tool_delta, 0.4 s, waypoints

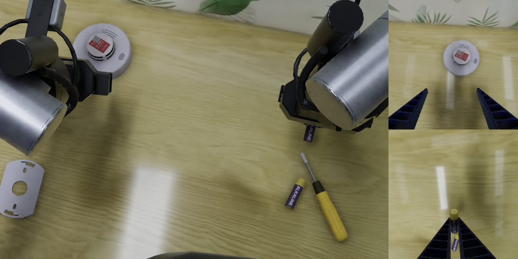R 175 810 301, -1 97 23, 98 6 -21, 13. L -184 792 373, 6 83 55, 99 0 -11, 86. Camera 885, 0 94 34, 100 0 0

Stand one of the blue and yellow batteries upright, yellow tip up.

R527445507511549485487 L423467462499495502499
